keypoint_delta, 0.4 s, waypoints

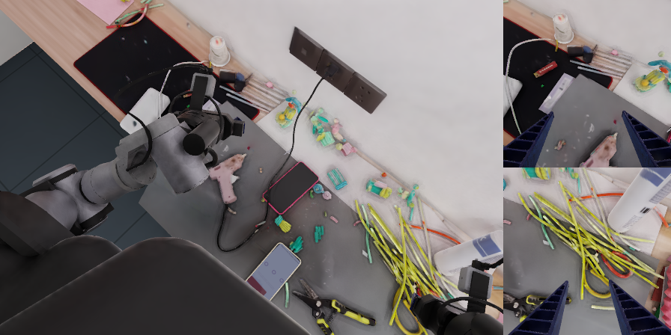R 366 708 -57, 14 93 35, 93 0 -37, 56. L -84 696 361, 16 73 67, 98 -5 -19, 94. Camera 847, 0 95 31, 100 0 0

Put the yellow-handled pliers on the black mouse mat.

R500500500496500502504500498 L556513473539504436559504513
